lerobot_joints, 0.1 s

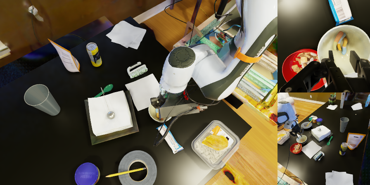R joints 19 12 -23 -147 14 159 107, 450 -47 105, 1 1 -100, 84 -55 0, 34. Camera 733 93 825, -31 -33 -89, -74 67 0
{"j1.pos": 19.3, "j2.pos": 12.5, "j3.pos": -23.5, "j4.pos": -146.6, "j5.pos": 14.0, "j6.pos": 158.7, "j7.pos": 106.8, "grip.pos": 39}

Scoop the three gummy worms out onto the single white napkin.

{"j1.pos": 19.0, "j2.pos": 15.3, "j3.pos": -23.6, "j4.pos": -144.4, "j5.pos": 16.0, "j6.pos": 158.5, "j7.pos": 108.7, "grip.pos": 39}
